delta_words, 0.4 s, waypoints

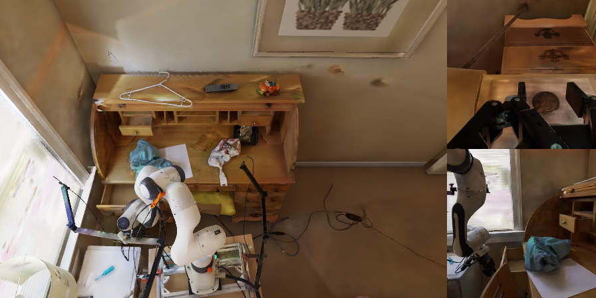R -520 1775 667, 0 90 43, -100 0 0, 46. Camera 1838, 0 83 56, 100 -1 0

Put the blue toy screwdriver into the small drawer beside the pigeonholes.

R away 3 tipaway 0 open 1
